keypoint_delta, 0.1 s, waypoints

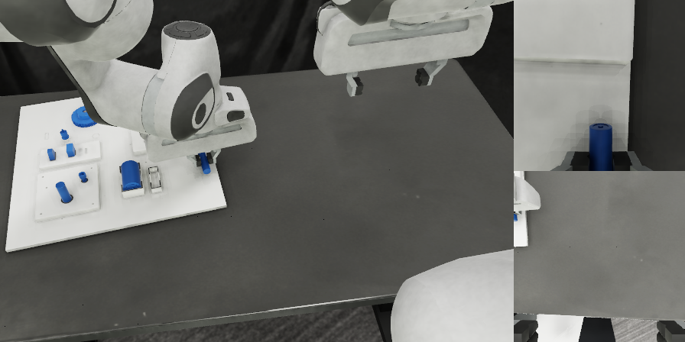R 168 379 490, 2 100 2, 98 -2 19, 78. L -104 665 622, 0 100 2, 96 0 29, 14. Camera 700, 0 75 66, 100 0 0

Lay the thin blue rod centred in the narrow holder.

L452463482494499495504499499
